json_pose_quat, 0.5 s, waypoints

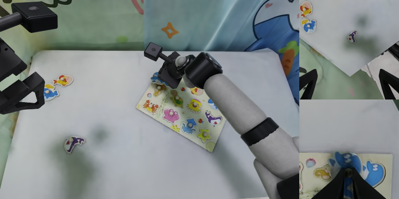R 561 -139 57, 28 34 -90, 86 -51 7, 11. L 398 148 316, -2 -3 -100, -69 -72 3, 89. Camera 251 -48 607, 37 -7 -93, -5 -100 6
{"right": {"position": [0.561, -0.139, 0.057], "rotation": [0.081, -0.844, -0.488, -0.210], "gripper": 0.011}, "left": {"position": [0.398, 0.148, 0.316], "rotation": [0.016, 0.927, -0.374, -0.002], "gripper": 0.089}}

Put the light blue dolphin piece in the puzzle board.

{"right": {"position": [0.587, -0.196, 0.050], "rotation": [0.050, -0.878, -0.425, -0.216], "gripper": 0.000}}
